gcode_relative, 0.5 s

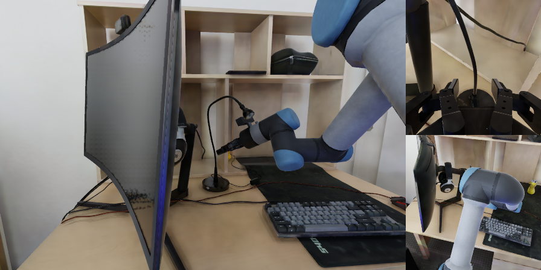R 779 183 169, 64 58 -50, 67 -74 -1, 49. Camera 22 393 375, 97 -16 -18, -16 -99 -1

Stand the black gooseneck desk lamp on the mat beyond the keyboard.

G91 G1 X3.3 Y2.7 Z-2.4 A-0.1 B0.0 C-0.1 S49.4
